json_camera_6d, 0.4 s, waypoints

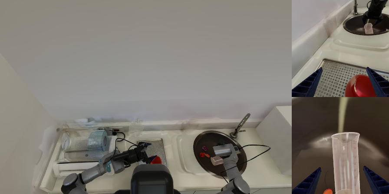R 631 477 1226, 46 41 79, 24 80 -55, 84. L 52 381 1090, 85 -9 51, 41 73 -55, 89. Camera 1191, -3 -69 -72
{"right": {"position": [0.631, 0.477, 1.226], "rotation": [0.855, -0.440, -0.274, 0.235, 0.800, -0.552], "gripper": 0.084}, "left": {"position": [0.052, 0.381, 1.090], "rotation": [0.324, -0.681, -0.657, 0.408, 0.727, -0.553], "gripper": 0.089}}

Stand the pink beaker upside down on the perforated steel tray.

{"right": {"position": [0.643, 0.488, 1.233], "rotation": [0.834, -0.463, -0.299, 0.229, 0.784, -0.577], "gripper": 0.085}, "left": {"position": [0.054, 0.374, 1.085], "rotation": [0.248, -0.676, -0.694, 0.440, 0.717, -0.541], "gripper": 0.088}}
